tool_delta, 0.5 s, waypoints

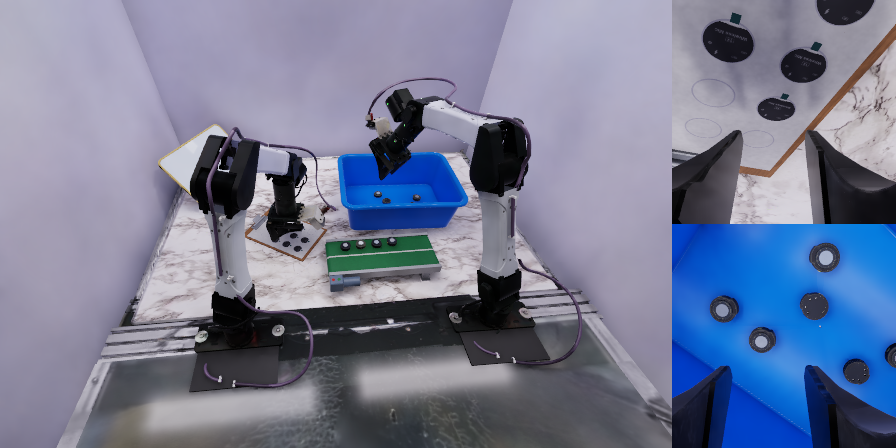R 159 552 835, -36 86 37, 73 2 68, 46. L -173 671 684, -1 100 -1, -8 -1 -100, 40. Camera 710, 0 68 73, 100 0 0

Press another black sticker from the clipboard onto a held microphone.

R508551608497505504501 L500500500500500500501
